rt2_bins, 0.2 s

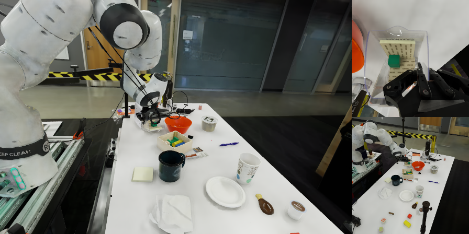R 359 437 66, -20 41 -89, -91 -42 1, 4. Camera 355 -509 531, 18 90 -40, 98 -16 9

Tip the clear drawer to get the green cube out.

0 128 128 128 128 128 128 255
